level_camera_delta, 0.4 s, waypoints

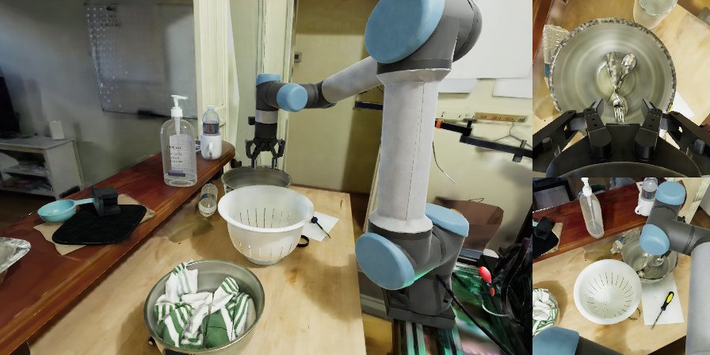R 7 329 926, -1 100 2, 96 0 27, 60. Camera 517, 2 38 93, 100 -4 0

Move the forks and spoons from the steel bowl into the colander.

R482635496498497500501
